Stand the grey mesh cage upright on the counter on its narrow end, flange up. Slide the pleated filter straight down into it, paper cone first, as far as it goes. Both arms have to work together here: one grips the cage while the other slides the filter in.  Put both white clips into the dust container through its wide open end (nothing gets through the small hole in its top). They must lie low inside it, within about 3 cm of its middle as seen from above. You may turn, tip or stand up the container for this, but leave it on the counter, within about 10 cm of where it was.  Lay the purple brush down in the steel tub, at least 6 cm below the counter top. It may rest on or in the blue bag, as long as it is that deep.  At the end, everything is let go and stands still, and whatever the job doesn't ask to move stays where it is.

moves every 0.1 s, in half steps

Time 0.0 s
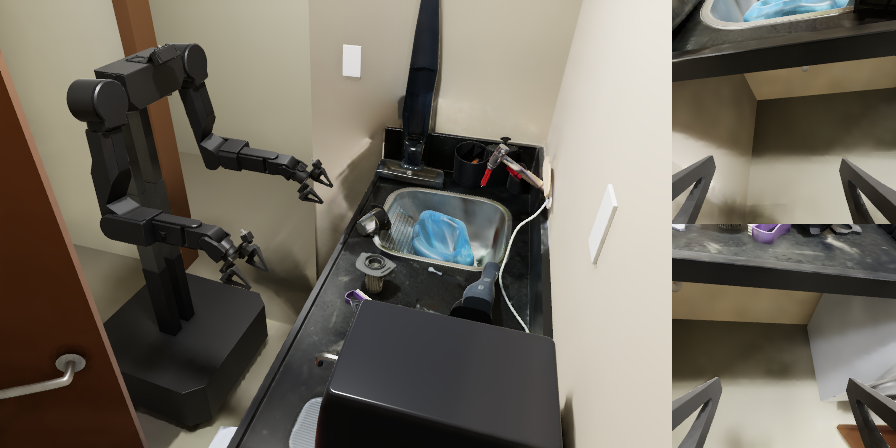C534 R445736524575553461463485408099e333714560 L492740648580555478465514407099e387714697

R500466500501498504500 L500466500501504502500
R501426502502496506500 L501426504500504504500
R511386511500486506500 L517388493500516506500
R517372521501480514500 L532372487503526512500
R519394538501482513500 L554380485503522507500
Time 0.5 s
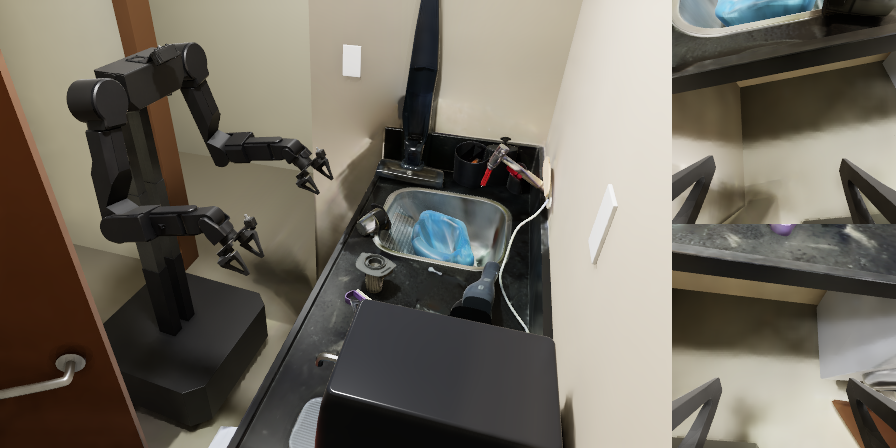C534 R443723528567568471473486405099e336712555 L492726645566568469450509414099e395711700

R524422560501482508500 L558406473502516506500
R518452577505482513500 L547440466503516512500
R519458576505484513500 L547452466503518514500
R526450582506484510500 L548458470506516515500
R526452587506484510500 L550458469506514515500
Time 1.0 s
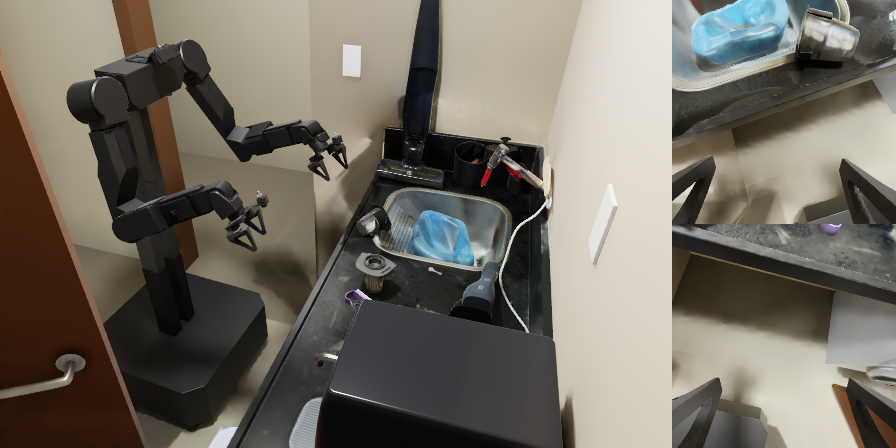C534 R445715541557580481487486402099e345711553 L502712636554575461437505422099e415704696

R520464561503488503500 L535472480504510511500
R520464561504488505500 L532478487504506509500
R514466568505488513500 L528480484505508513500
R526454587506484510500e573388331 L534474478505510513500e564448494
R514464546495486509500e558386331 L532466483500508506500e552454501
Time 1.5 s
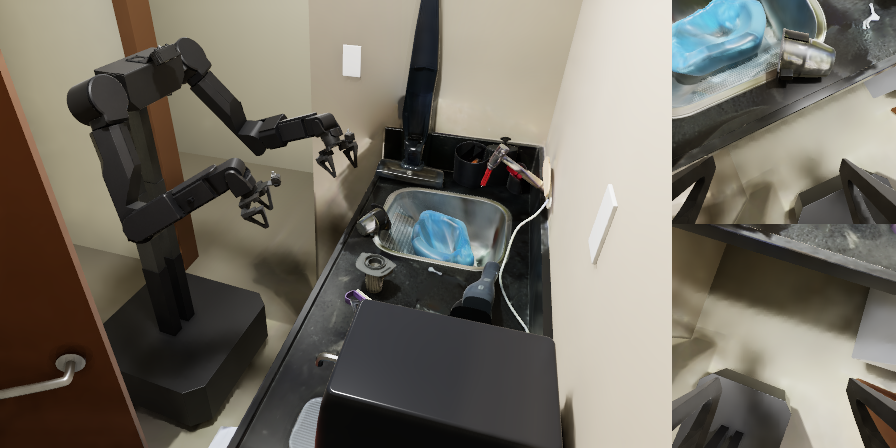C534 R450708562549587495499495400099e360701542 L509703627541581457428499431099e429695691

R498474516484486513500e570358350 L520488507
R502478559498486518500 L506506515
R511464577493478516500 L500508511
R511470554499486507500 L499506509
R507476551497488510500e571420493 L501506508e507488523
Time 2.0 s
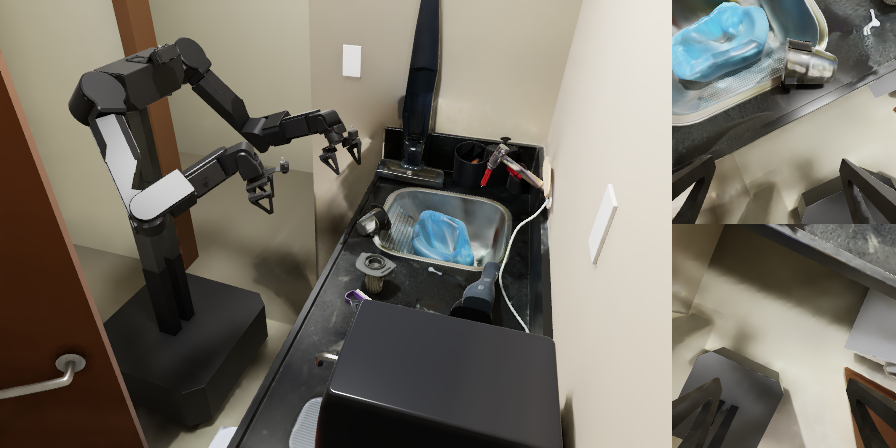C534 R450703572535594498508495400099e379673522 L511702626540581457428499431099e433692691

R501486566503488518500e579412503 L499506509e508486527
R517466560496486510500 L503504514
R515470559500488511500 L503496503
R507490551501492513500e552452522
R508492531499496507500
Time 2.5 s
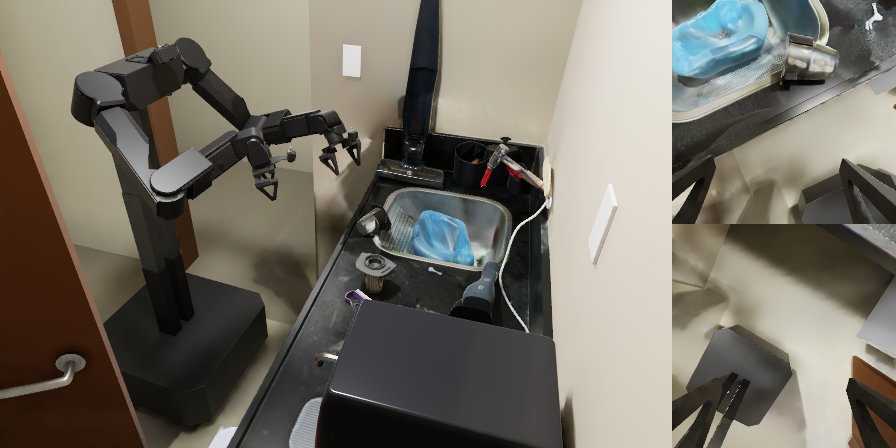C534 R451698585524597502517498401099e393657525 L511703627539582458428500431099e433690694

R510488524500496504500 Le509486518
R504494526500496506500e529462514 Le511484522
R507494523500496504500e531454513 L502498506
R511486517496496501500 L503492497
R507494519 L501492493
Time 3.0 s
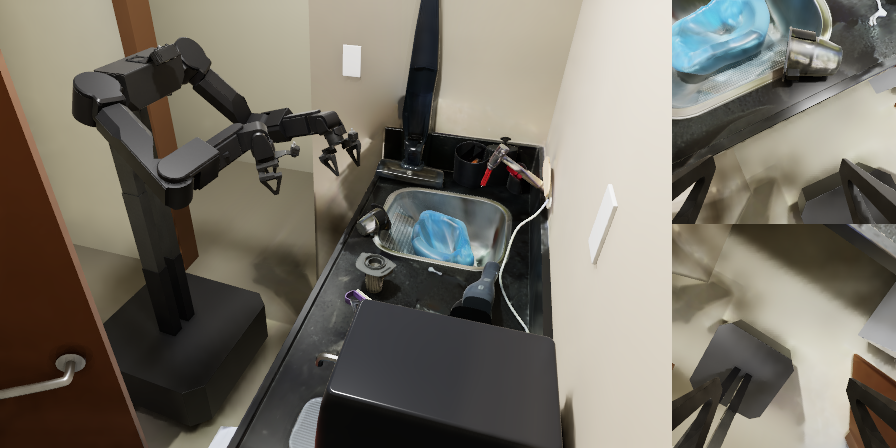C534 R452696589520598504520500402099e398650527 L511704628539582459428500431099e434689696

R504498522500498504500 L500496496
R504496520500498506500e525458514 Le509486516
R505494513e521456509 Le509488516
R510490498494498496500 L504500509
R504500505
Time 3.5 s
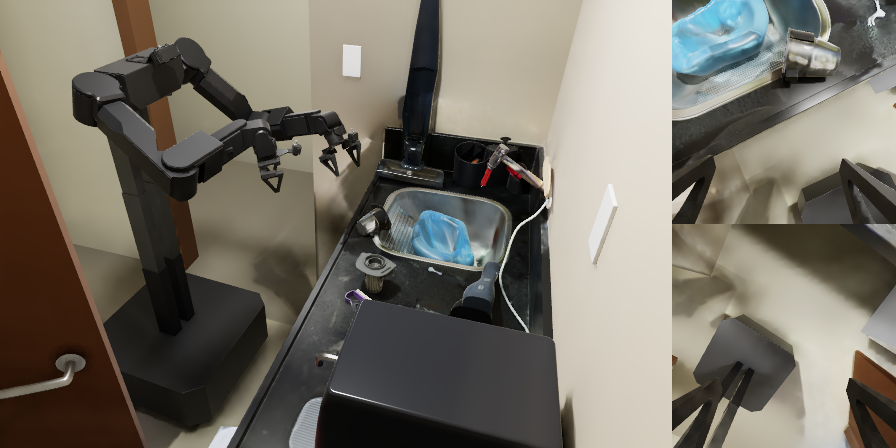C534 R452696591516599504521501402099e401645528 L511704628539582459428499431099e435687698

R501500504
R501500504
R502502506
R502502506
R502500506
hold
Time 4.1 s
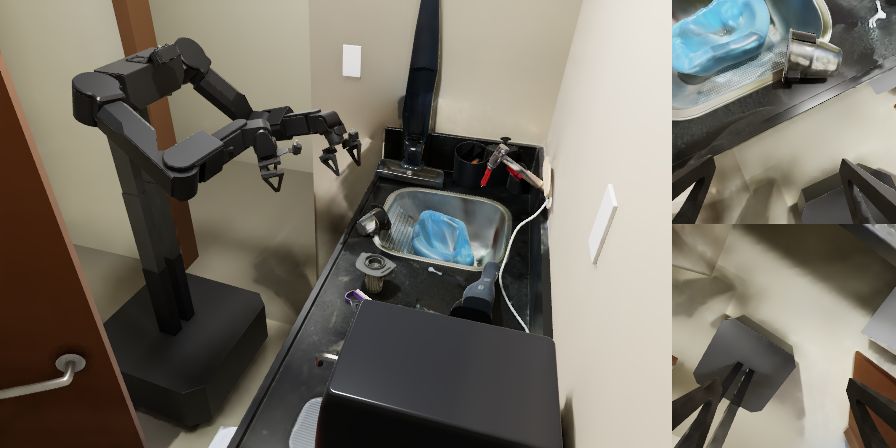C534 R453696592516599504521501402099e402645528 L511704628539582459428499431099e436687698

hold
B504498503
B509496506
B513494507
B517493508
B518492508
B518492508
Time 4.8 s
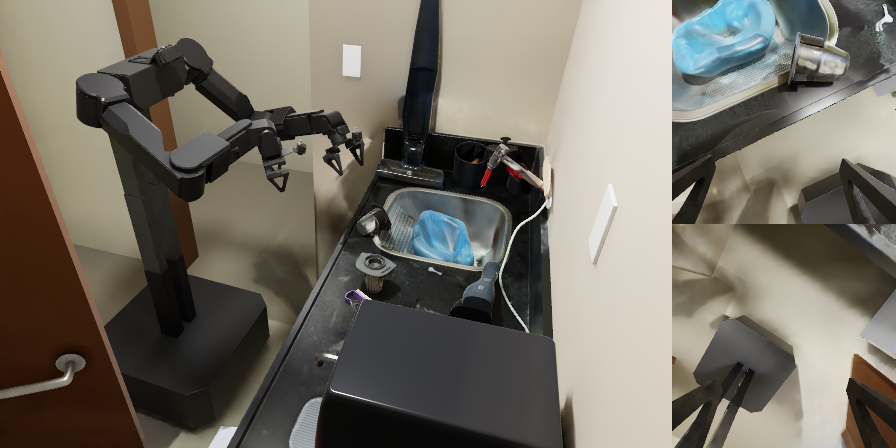C534 R457696592516599505523501403099e407645527 L514704629540582459429499429099e437687697

B518491508
B518491508
B518491508
B518491508
B518491508
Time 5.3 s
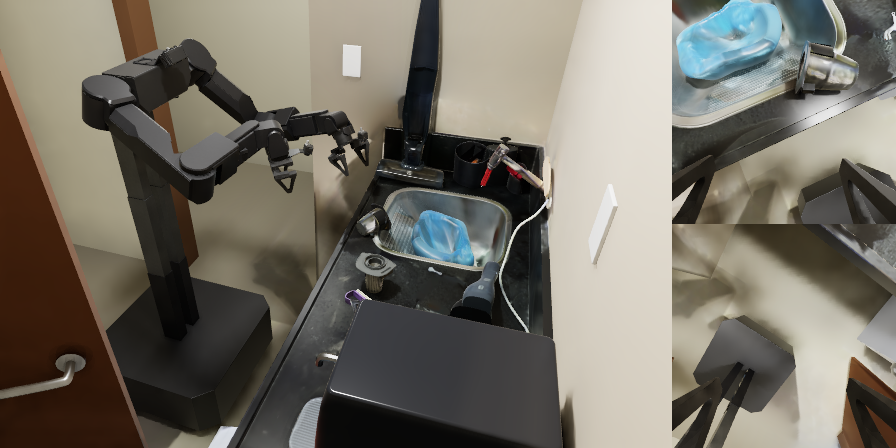C534 R462696590516599505525501403099e413645525 L519704628541582460431499428099e441687695

B518491508
B518492508
B519492508
B519492508
B519491508
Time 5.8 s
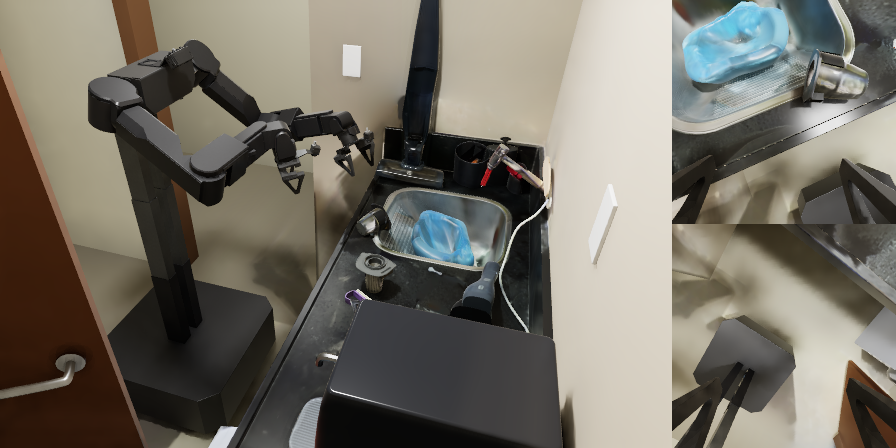C534 R468696589516599505527501404099e420645522 L524704628541582461432499427099e444687693

B518491508
B518491508
B518491508
B518491508
B518491509
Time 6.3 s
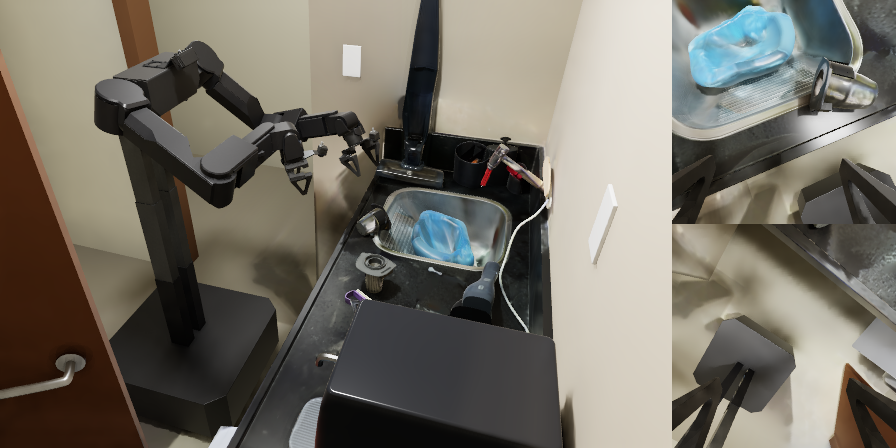C534 R473696587516599506529501404099e427645520 L528704628542582462434499425099e447687691

B518491508
B518491508
B518491508
B518492508
B518492508
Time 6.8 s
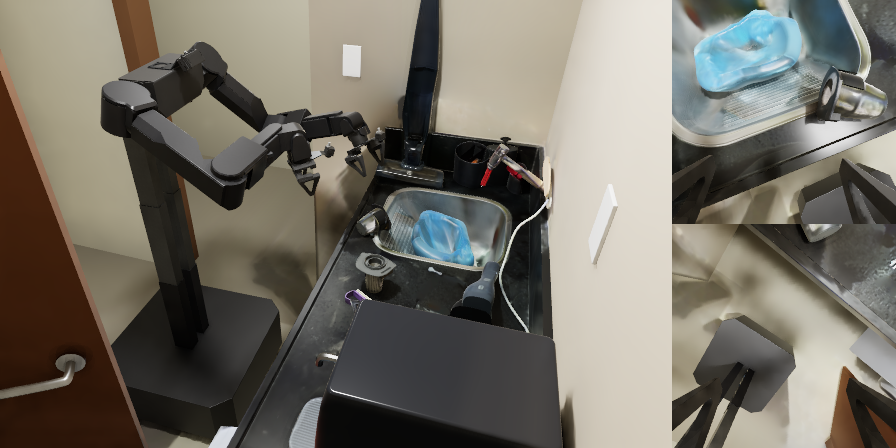C534 R478696586516599506531501405099e434645518 L533704627543582463435499424099e451687690

B518492508
B518491508
B518491508
B518491509
B518491508
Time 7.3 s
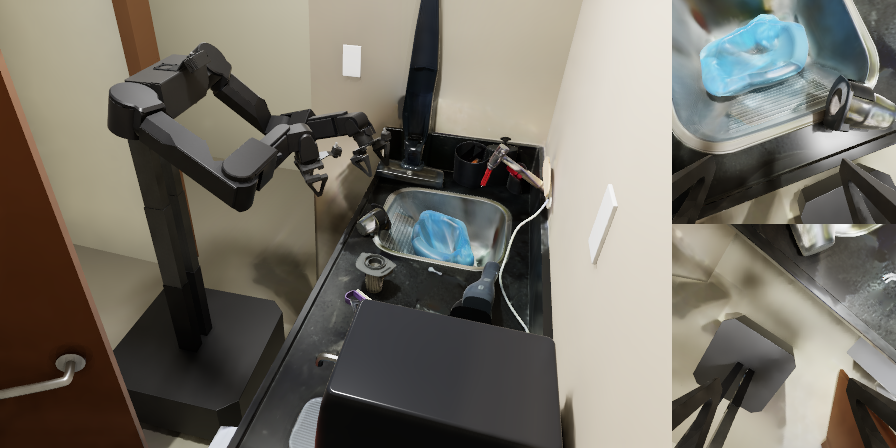C534 R484696585516599506533501406099e441645516 L538704627544582464437499422099e454687688

B518491508
B518491508
B518491508
B518491508
B518491508
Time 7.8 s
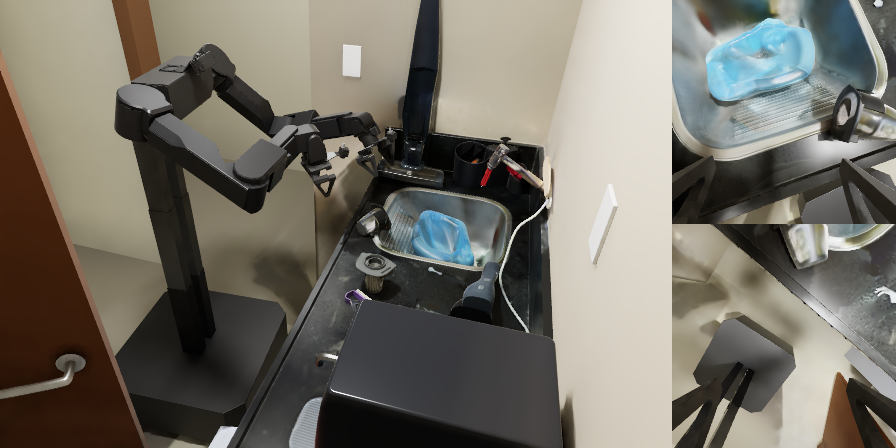C534 R489696584516599507535501406099e448645514 L542704627544582465438499421099e457687686

B518491508
B518491508
B518492508
B518492509
B518492509
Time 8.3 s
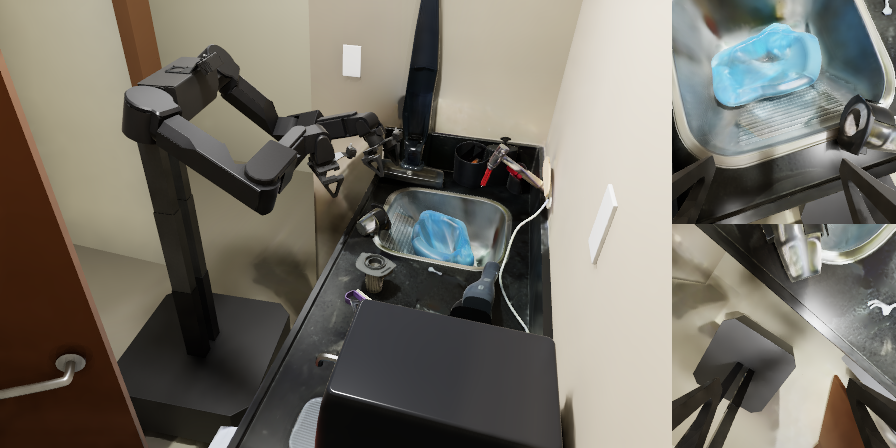C534 R495696583516599507537501407099e455645512 L547704628545582466440499420099e461687685

B518491508
B518491508
B518491508
B518491508
B518491508
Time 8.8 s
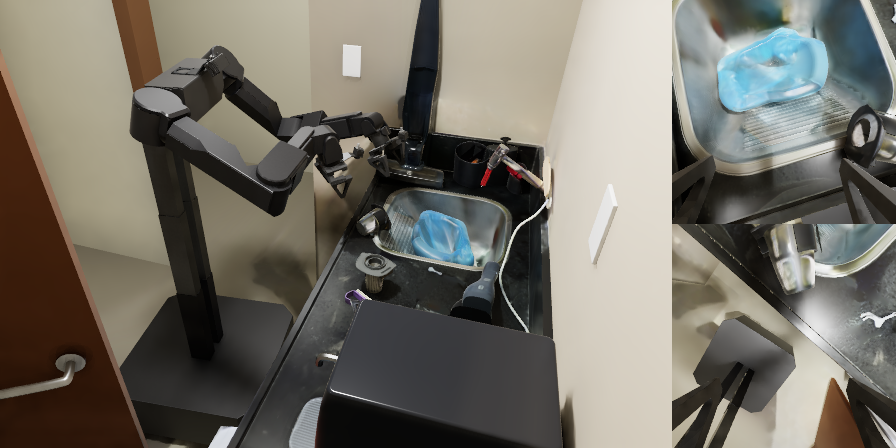C534 R501696582515599507539501408099e462645510 L552704628546582466442499419099e464687683

B518491508
B518491508
B518491508
B518491508
B518491508
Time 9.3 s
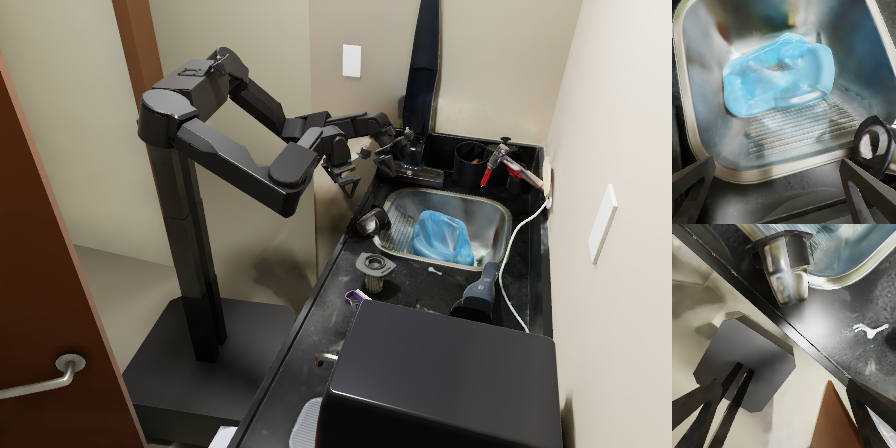C534 R506696582515599508541501409099e469645509 L556704628547582467443499418099e468687682

B518491508
B518491508
B518492508
B518492508
B518492508
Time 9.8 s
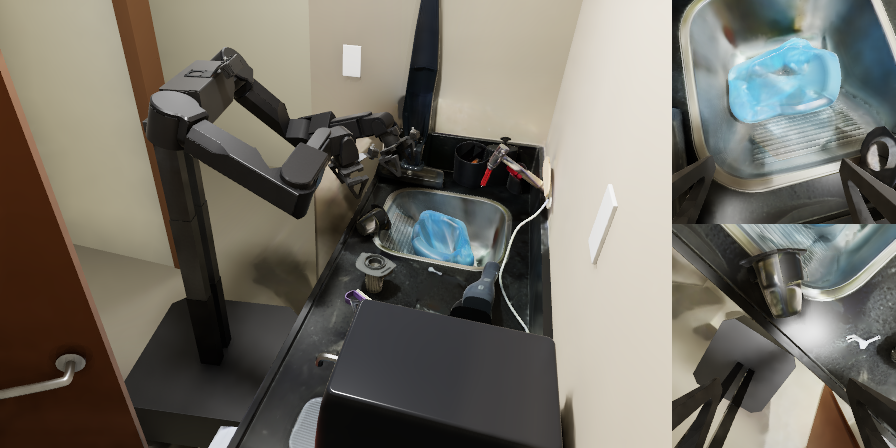C534 R512696581515599508543501409099e476645508 L561704629547582468445499416099e472687680

B518491509
B518491508
B518491508
B518491508
B518491508
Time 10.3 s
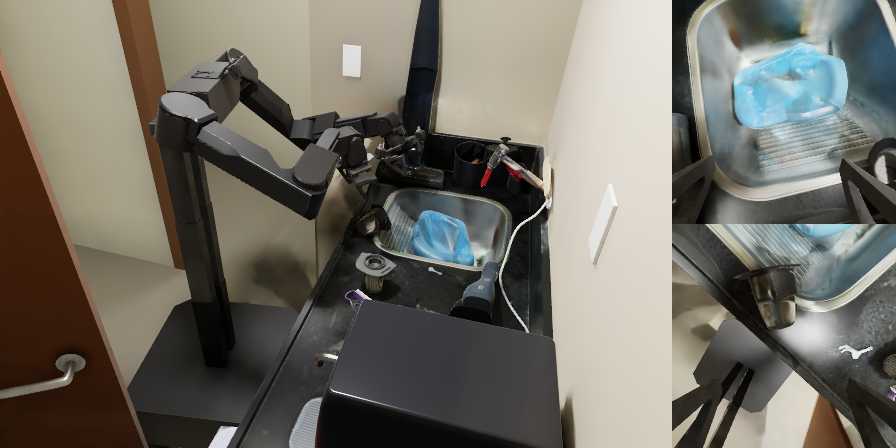C534 R518696581515599508544501410099e484645507 L566704629548582469447499415099e475687679

B518491508
B518491509
B518491508
B518491508
B518491508
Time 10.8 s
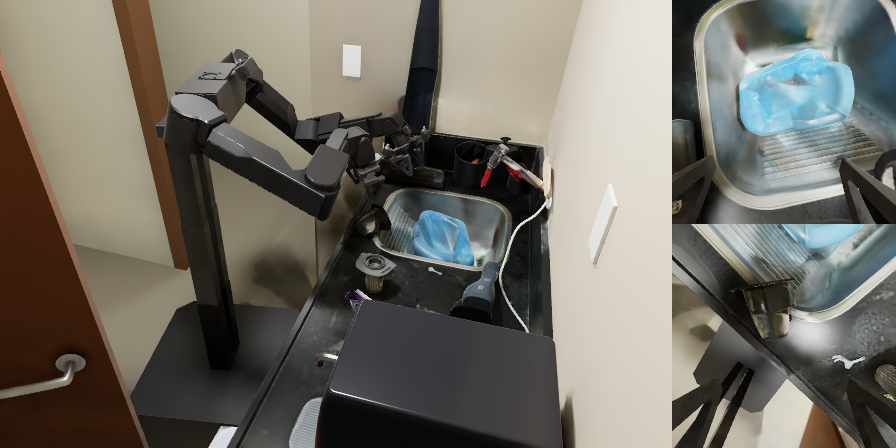C534 R523696580515599508546501411099e490645506 L570704630548582470449499414099e478687678

B518491508
B518491508
B518491508
B518491508
B513493506
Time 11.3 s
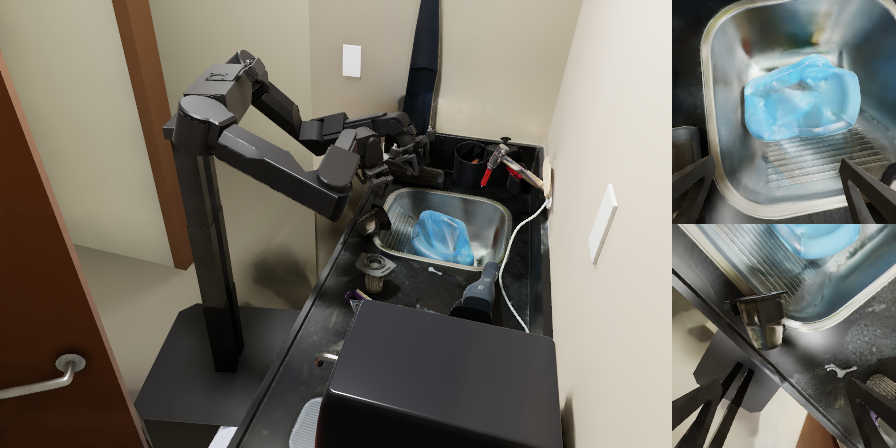C534 R529696580515599509548501412099e498645505 L575704631549582471450499413099e482687677

B509495504
B504497502
hold
hold
hold
R499524516496496504495
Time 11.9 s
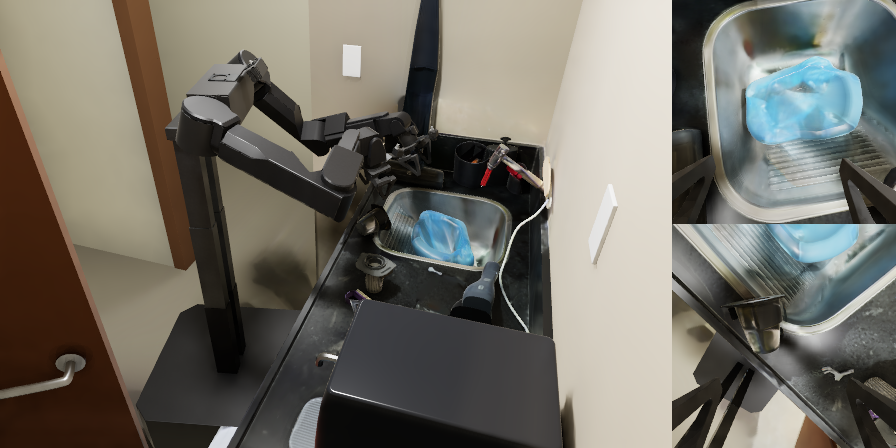C534 R531696580515599509549500413098e500645505 L576704631549582472451499413099e484687676

R499550532495490509495
R497544530495492509500
R493550531495492510500e518490543
R499552530495490508500e520478544
R506544528488490505500
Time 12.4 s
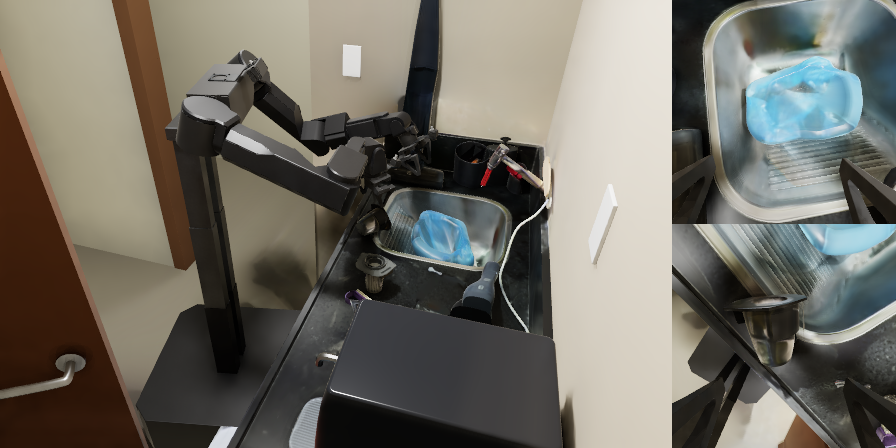C534 R530708587507600505556500417094e503645513 L576704631549582472451499413099e483687676

R504532528492492505500
R504530518496496504500
R501530508497496506500e508486525
R497532506497496506500e510482525
R505518506494496501500
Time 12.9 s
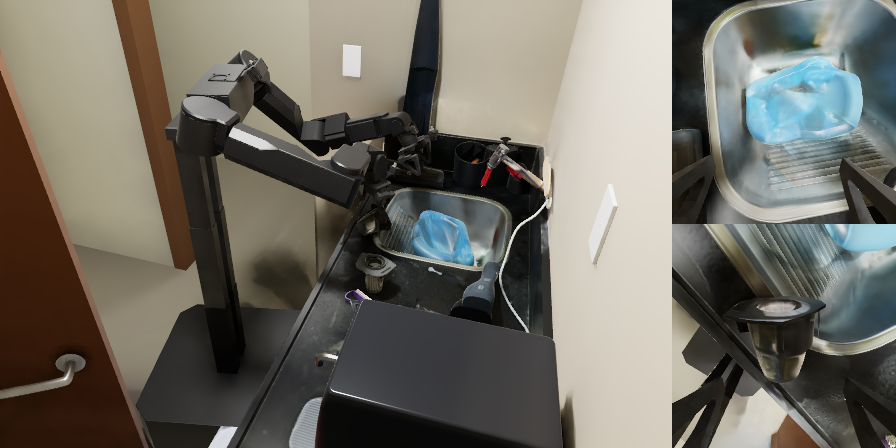C534 R529716590502600502560500420094e505644520 L576704631549582472451499413099e483687676

R505508510498498500500
R503510510498496500500
R501512510498496502500e506488522
R499516510e506486524
R505506506
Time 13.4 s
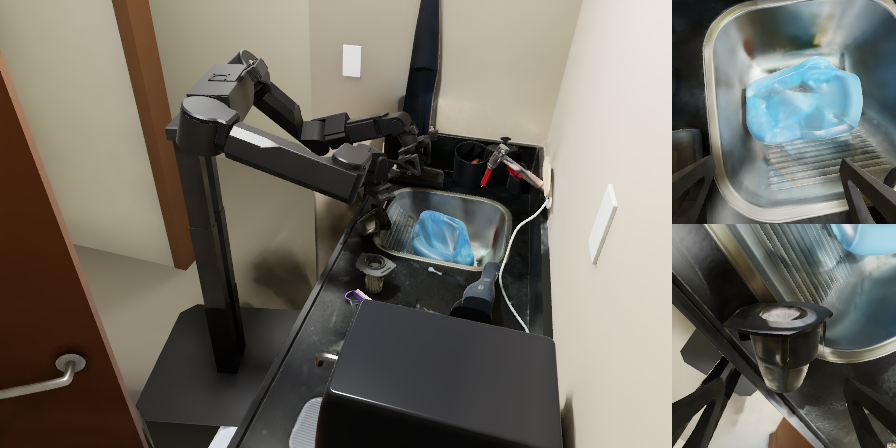C534 R530719591502600502561500421094e506643522 L576704631549582472451499413099e483687676

R504500504
R502498504
R500498504
R502498504
R500498504
R502498504
R500498504
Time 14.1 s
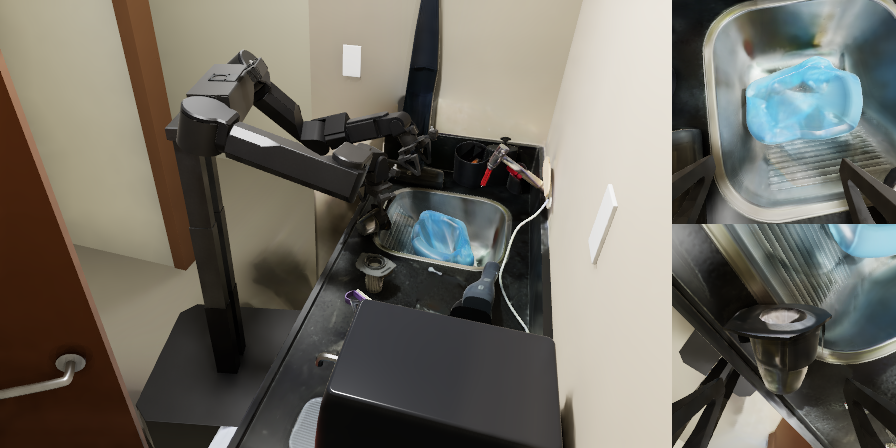C534 R530718591502600501561500421094e506643523 L576704631549582472451499413099e483687676

hold
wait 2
R500524502
R502544502
R498552500
R490552499
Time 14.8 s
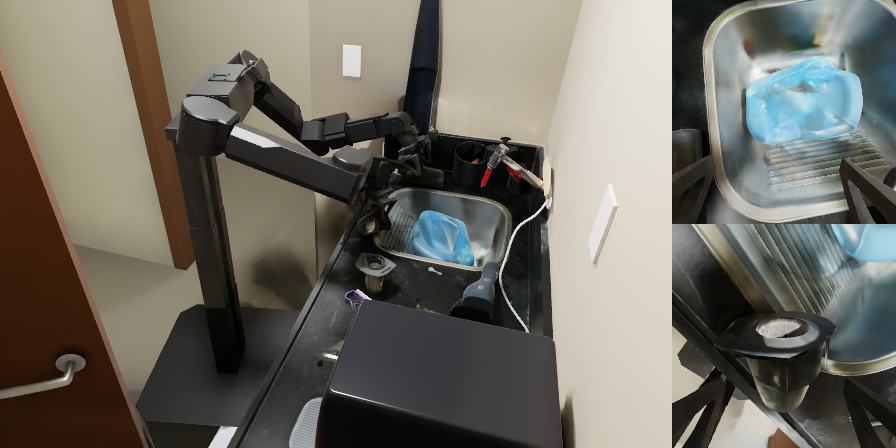C534 R531724592502600502561500421094e506645525 L576704631549582472451499413099e483687676

R494542499
R494534501
R492530499
R492524499
R492524501
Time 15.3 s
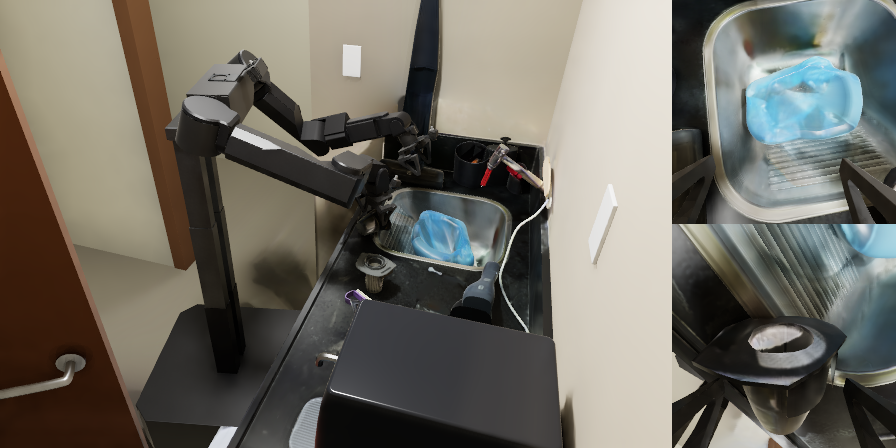C534 R531729592502600502561500421094e505648526 L576704631549582472451499413099e483687676

R494524501
R490528501
R492528499
R492520499
R492514501
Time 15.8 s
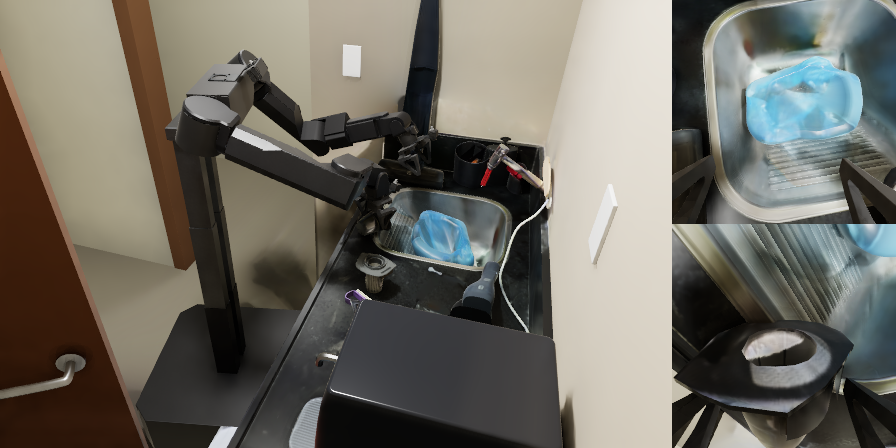C534 R531732592502600502561500421094e505650527 L576704631549582472451499413099e484687676

R492510501
R492510501
R492510501
R492510501
R492508501
R496504500
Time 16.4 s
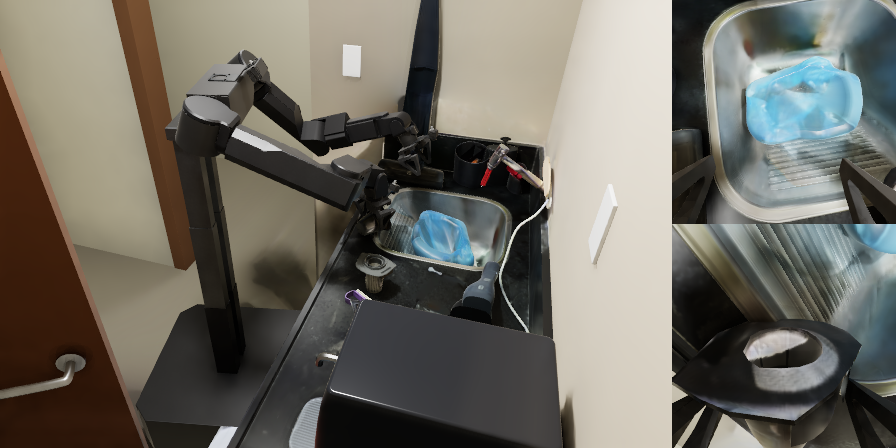C534 R531733592502600501561500421094e505651527 L576704631549582472451499413099e484687676

hold
hold
R498502500500500502494
R498502500500500502494
R500500500500500500488
R502500500500500500488
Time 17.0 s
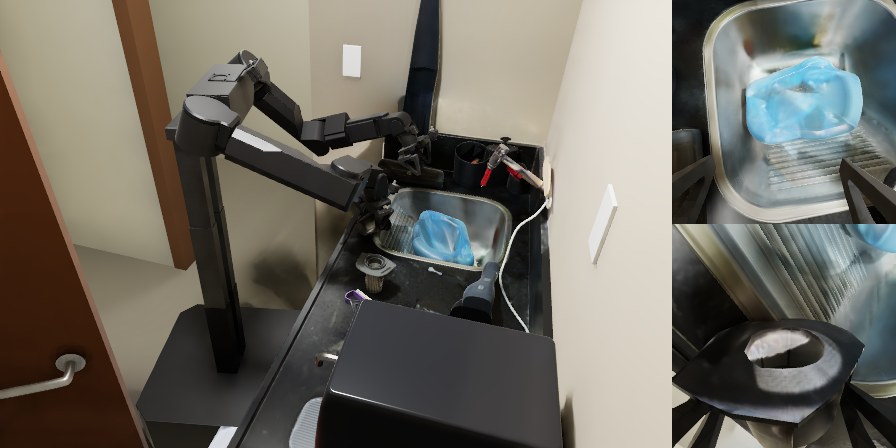C534 R530733592501600502561500421081e505651527 L576704631549582472451499413099e484687676

R502500500500500500488
R502500500500500500488
R500500500500500500488
R500500500500500500488
R500500500500500500488
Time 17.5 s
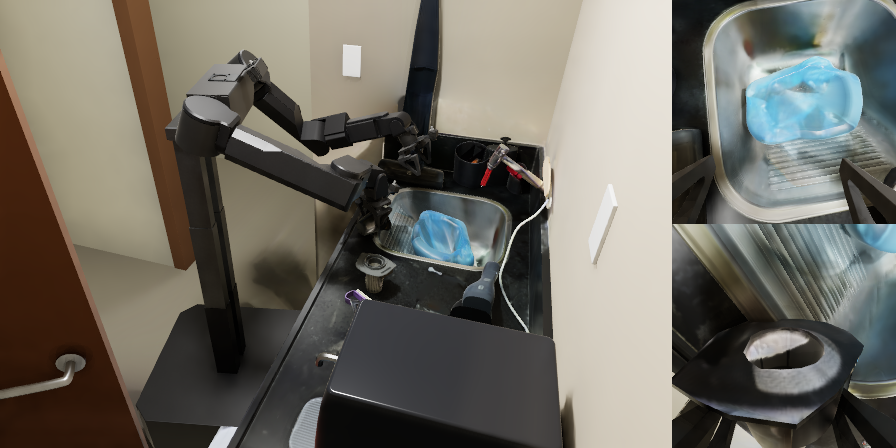C534 R531734592501600501561500421065e505651527 L576704631549582472451499413099e484687676

R500500500500500500494
R500500500500500500494
R500500500500500500494
R500500500500500500504
R502474502505500493500
R502446502511498487500
